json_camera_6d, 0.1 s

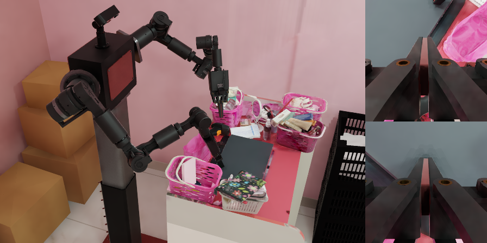R 187 212 1939, 36 69 62, 34 53 -78, 0. L 190 -34 1969, 9 98 18, -98 12 -17, 0. Camera 1321, 0 -83 -56
{"right": {"position": [0.187, 0.212, 1.939], "rotation": [0.868, -0.495, 0.041, 0.338, 0.526, -0.780], "gripper": 0.000}, "left": {"position": [0.190, -0.034, 1.969], "rotation": [0.193, 0.165, -0.967, -0.977, 0.120, -0.174], "gripper": 0.000}}

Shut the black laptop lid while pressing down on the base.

{"right": {"position": [0.184, 0.200, 1.929], "rotation": [0.869, -0.493, 0.044, 0.338, 0.527, -0.780], "gripper": 0.040}, "left": {"position": [0.190, -0.034, 1.969], "rotation": [0.192, 0.165, -0.967, -0.977, 0.120, -0.174], "gripper": 0.040}}
